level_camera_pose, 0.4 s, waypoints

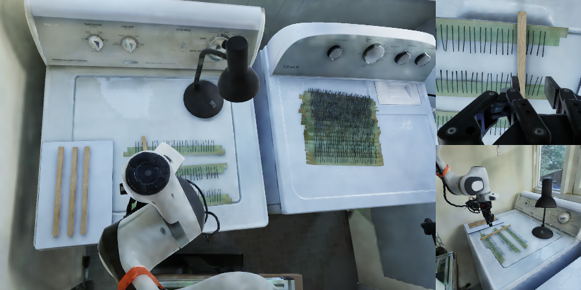R -23 777 79, -1 100 3, -99 -1 -16, 35. Camera 875, 20 95 26, 98 -21 0
R494694270499600503401499484035

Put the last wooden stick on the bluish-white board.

R493709281500600502402500481036
